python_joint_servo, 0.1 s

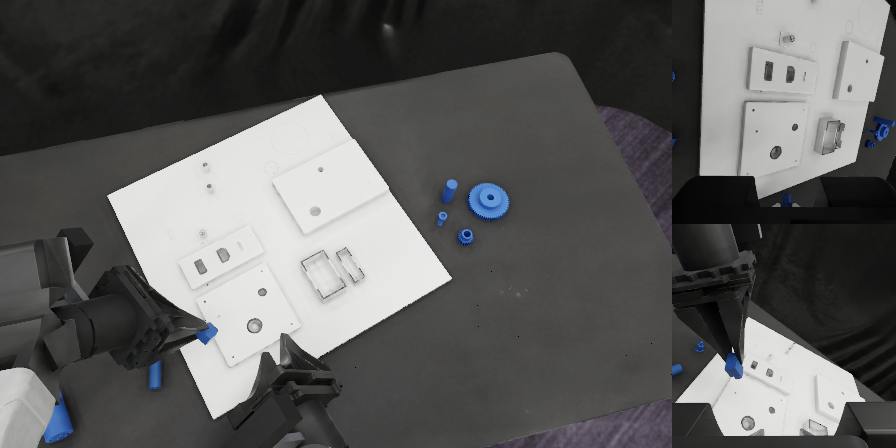R joints 58 89 37 37 41 -20, 310 17 124, 94 28 -19, 34 -81 48, 30. L joints -5 102 79 -44 31 -36, 363 106 120, 30 -54 -79, 31 -73 62, 9. Camera 159 -2 780, 40 -13 -91, -29 -96 1
right.servo_j([1.013, 1.551, 0.651, 0.644, 0.708, -0.347])
right.gripper.move(0.030)
left.servo_j([-0.095, 1.783, 1.383, -0.760, 0.536, -0.632])
left.gripper.move(0.009)

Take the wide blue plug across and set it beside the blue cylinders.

right.servo_j([0.809, 1.431, 0.483, 0.683, 0.519, -0.200])
left.servo_j([-0.061, 1.895, 1.560, -1.207, 0.371, -0.306])
left.gripper.move(0.000)
